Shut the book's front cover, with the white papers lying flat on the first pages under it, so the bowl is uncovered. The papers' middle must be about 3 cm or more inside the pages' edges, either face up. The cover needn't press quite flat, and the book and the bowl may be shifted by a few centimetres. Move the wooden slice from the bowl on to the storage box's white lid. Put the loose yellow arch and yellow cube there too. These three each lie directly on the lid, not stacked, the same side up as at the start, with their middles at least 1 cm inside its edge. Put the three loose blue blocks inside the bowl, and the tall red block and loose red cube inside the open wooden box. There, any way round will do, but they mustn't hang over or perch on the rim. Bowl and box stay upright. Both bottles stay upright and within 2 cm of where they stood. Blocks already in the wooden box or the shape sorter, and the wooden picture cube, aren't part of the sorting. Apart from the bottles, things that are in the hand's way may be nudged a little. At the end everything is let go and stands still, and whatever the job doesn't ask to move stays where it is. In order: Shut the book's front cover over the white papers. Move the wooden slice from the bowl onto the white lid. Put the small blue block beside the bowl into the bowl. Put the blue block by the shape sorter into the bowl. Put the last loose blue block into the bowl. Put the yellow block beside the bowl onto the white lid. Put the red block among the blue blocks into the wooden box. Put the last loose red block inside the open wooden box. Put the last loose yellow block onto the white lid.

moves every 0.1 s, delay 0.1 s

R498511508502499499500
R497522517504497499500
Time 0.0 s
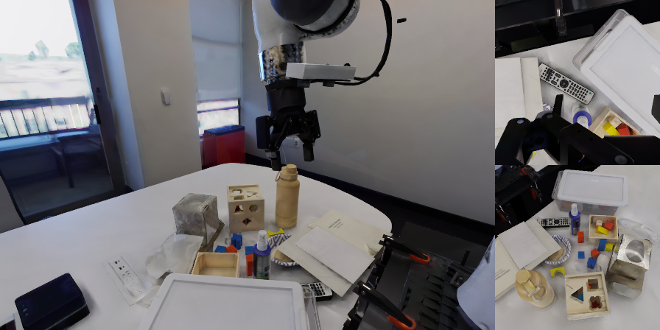C522 R522547360515596478419499441087e609435321

R501543529507495497500
R508559538510493496500
R517571543511492494500
R523576543512491494500
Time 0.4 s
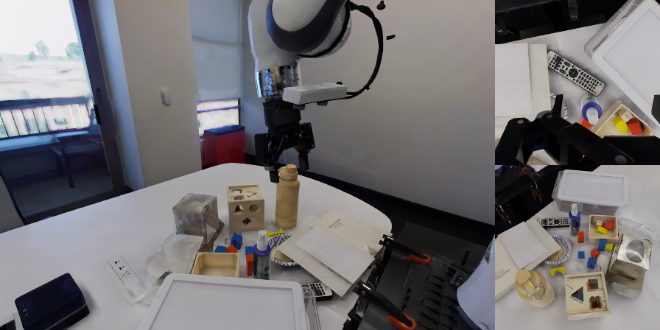C522 R524564371519598490424508436087e601436328

R525577542512491493500
R525577541512492494500
R525576540512492494500
R524577540511492494500
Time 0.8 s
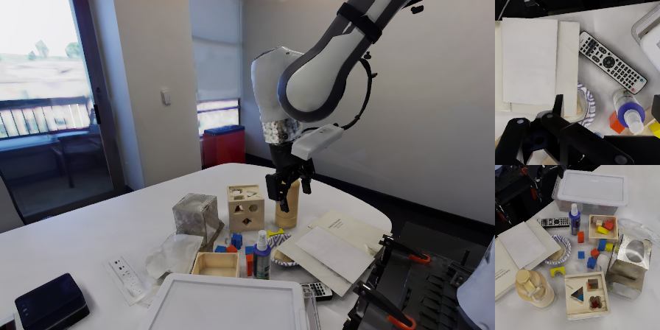C522 R531584382526597503431520431087e591440337

R524577539511493494500
R522579538510493494500
R519575535509494494500
R514572532509495495500
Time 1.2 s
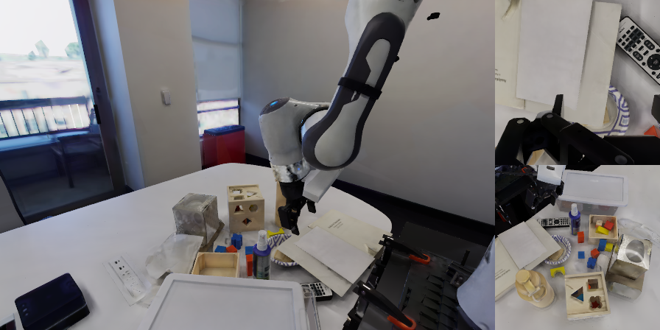C522 R541609393532593516439533428087e576450351

R508562525508496496500
R506554519507497496500
R503541511505498498500
R501531507504498499500
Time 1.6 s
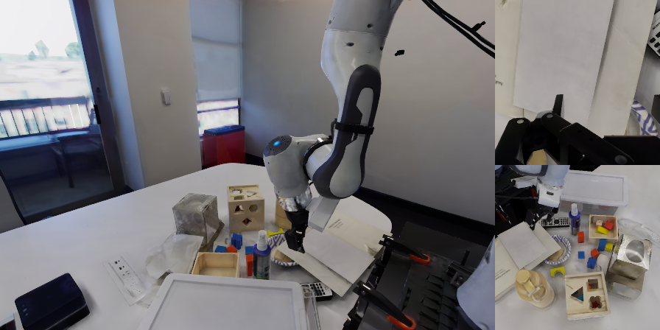C522 R545623397535591521442538428087e567459358

R502518502503499500500
R503508500
R502502500
R501499502
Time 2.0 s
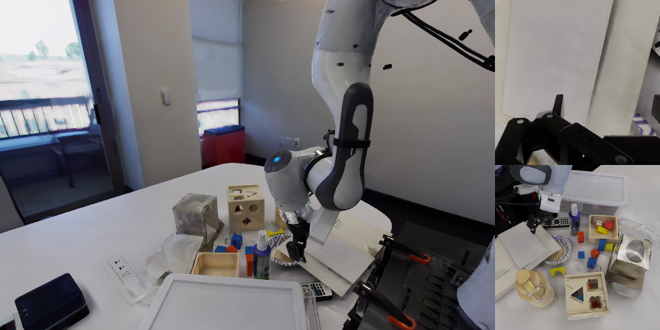C522 R546628396535591522443540428087e562463359

R500498502
R501498502
R501498502
R501498501
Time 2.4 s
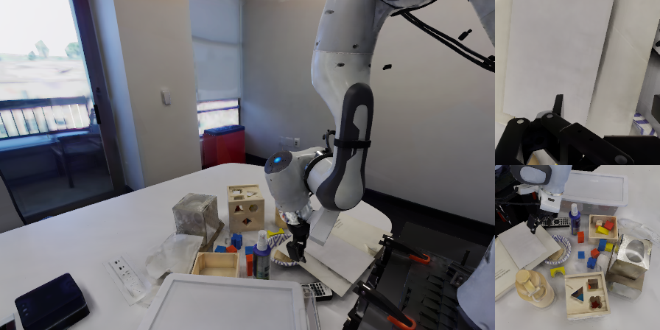C522 R546628397535591523443540428087e562463359

hold
R501499499
R501499499
hold
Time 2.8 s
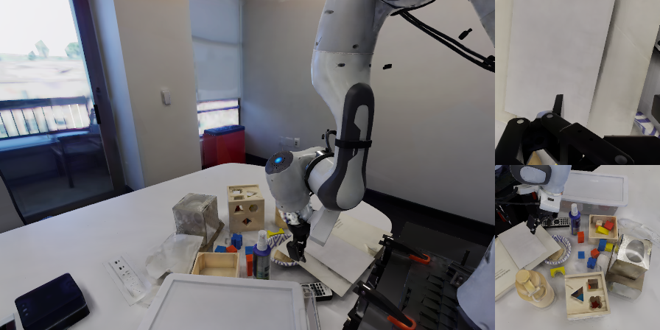C522 R546628397535591523443540429087e561463359

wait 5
R496509504
R492519508
R492530508
R492541508500499500500
R495543505
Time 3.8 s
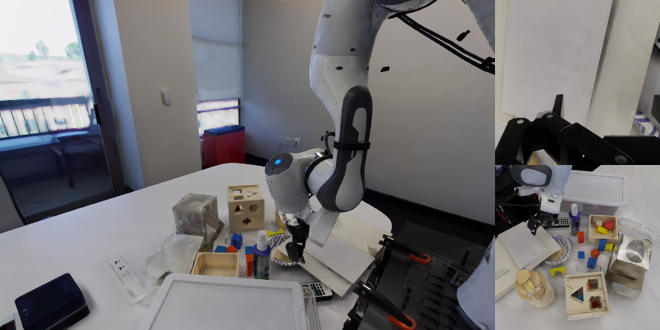C522 R545632398534591523443540428087e559467360

R498541502
R504531504502499497500
R510521506504499496500
R511514510504499496500
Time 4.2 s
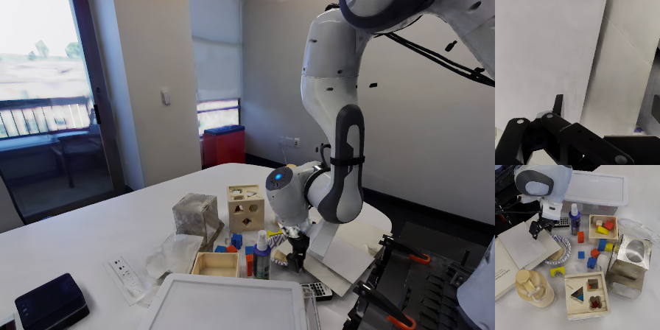C522 R547639397536590524444541428087e555473361

R510510512504499496500
R509499507503500497500
R510489502502500498500
R512478503
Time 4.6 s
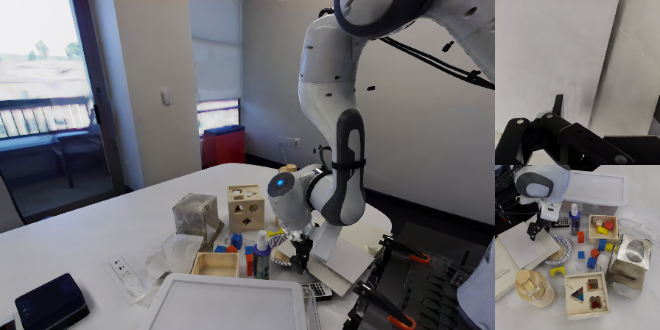C522 R549640398537589526445544429087e554473360

R514468504500500499500
R518459506498501500500
R522453509496501501500
R528450512492503503500
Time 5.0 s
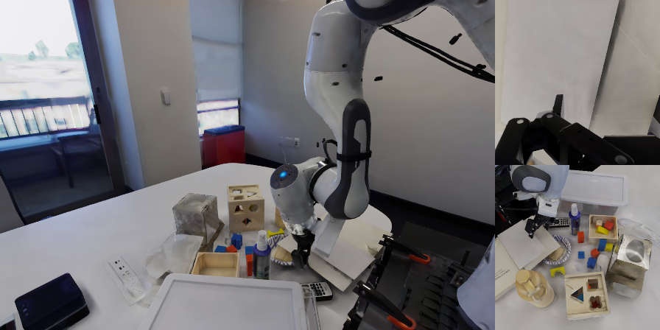C522 R550632399535590526444542429087e559466359

R534448514488505505500
R537450513485507506500
R537453510483508507500
R534456508481508507500
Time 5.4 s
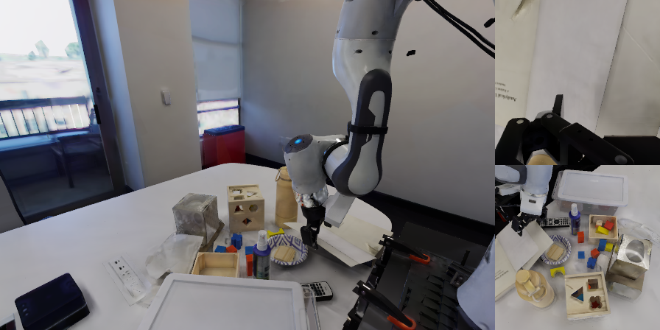C522 R559619404530594513436530429088e575455361

R532459506481507507500
R531463509480506508500
R531466512480505509500
R532472518481504511500
